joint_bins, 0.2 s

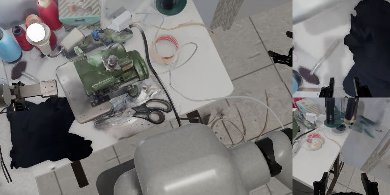R joints -54 30 80 -128 32 41 67, 261 -439 247, 76 30 -58, 39 -92 3, 70. L joints 74 125 -46 -91 -22 10 -46, 468 299 44, 17 -13 -98, -95 22 -20, 42. Camera 7 76 1333, 23 -10 -97, -39 -92 0

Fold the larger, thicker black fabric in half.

128 128 128 128 128 128 128 255 135 128 121 131 133 127 125 148
